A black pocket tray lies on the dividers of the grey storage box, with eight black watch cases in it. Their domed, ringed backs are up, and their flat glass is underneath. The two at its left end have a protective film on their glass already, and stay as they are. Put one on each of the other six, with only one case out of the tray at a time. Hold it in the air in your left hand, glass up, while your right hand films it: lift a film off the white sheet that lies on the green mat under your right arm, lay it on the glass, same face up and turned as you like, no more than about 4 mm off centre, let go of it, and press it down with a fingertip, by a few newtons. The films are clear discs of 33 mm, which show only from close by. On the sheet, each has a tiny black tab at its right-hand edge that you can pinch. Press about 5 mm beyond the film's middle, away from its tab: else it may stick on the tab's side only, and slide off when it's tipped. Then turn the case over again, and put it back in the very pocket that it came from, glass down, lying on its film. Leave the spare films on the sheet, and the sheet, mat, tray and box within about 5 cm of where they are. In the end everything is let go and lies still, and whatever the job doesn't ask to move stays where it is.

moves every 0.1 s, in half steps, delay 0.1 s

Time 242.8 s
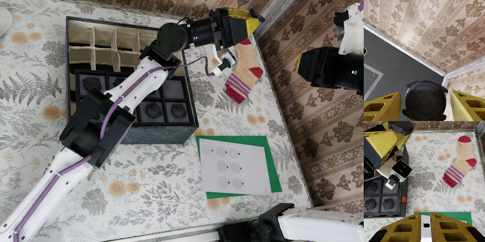C556 R600584340487574566598499521006 L585593370581442509521543587041

R443434519523466517495 L480424388566498468490
R445434522525470517495 L482436394559498471490
R449436520525474517495 L485438401554498474490
R453434519527478518495 L486434405550500475490
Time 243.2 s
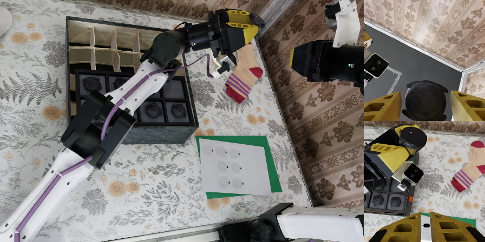C556 R594583342479575563595500532006 L583592364577436501521527594041

R455432520529480518495 L487436410545500476490
R462432517529484518495 L490440416539502477490
R462432517529484520495 L490440418539502479490
R462430519529484520495 L490442418537502479490
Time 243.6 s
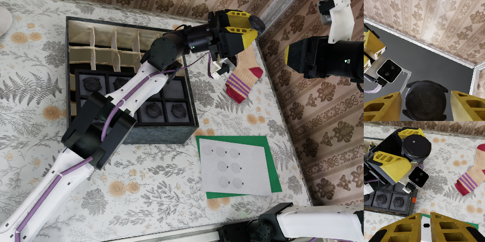C556 R592583343475575562593501537006 L582591361575434497521519596041

R462432519529484520495 L489440420537502479490
R464432517529486520495 L489440420535502478490
R466432516529486518495 L493442425535502480490
R469432514529488518495 L492444427533502480490
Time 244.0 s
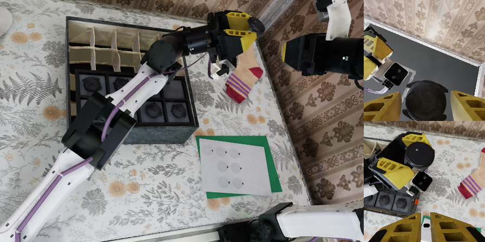C556 R590583344472574561592502540006 L582591360574433494520514597041

R471434513529490518495 L494444429530502482490
R473434513527490518495 L495444432528504483490
R475434511527492518495 L495442432528504483490
R475434511527492518495 L495442432526504483490
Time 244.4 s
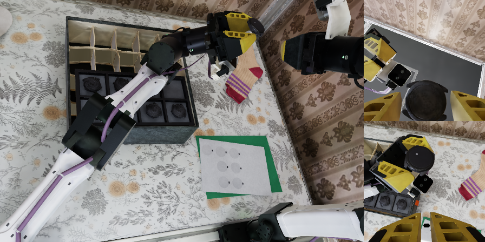C556 R589582344471573562591502541006 L582591359573432493520511597041

R478440510525492517495 L494448438524502484490
R482450509522494515495 L489454453519502487490
R489460504518496510495 L484454470515500489490
R494468501513498507495 L476446479514498491490
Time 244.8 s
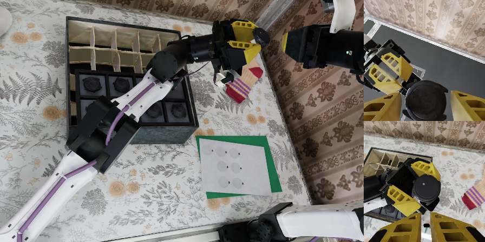C556 R587578346466568565590503543006 L584591353571431487523506597041

R498478498509500504495 L478450485512498492490
R502490500 L485466493505498495490
L492484498
R502506500 L499500506
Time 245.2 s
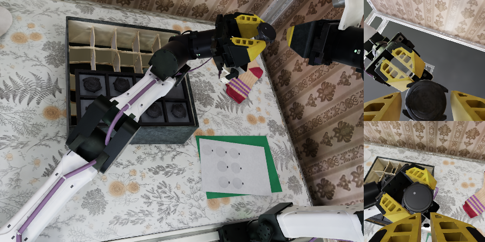C556 R586574345463563569589504545006 L581583349568429482523497597041

R502508500 L504514513493498503490
R502508500 L505520517493498503490
R502508502 L505518515493500503490
R502508500 L502510511
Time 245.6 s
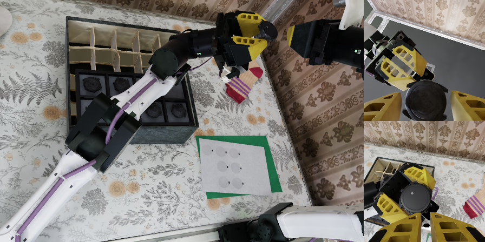C556 R586573345463563569589504545006 L581583349568429482523497597041

R502508500 L502510511
R502508500 L504514513
R502508500 L504514513
R502508500 L504514513
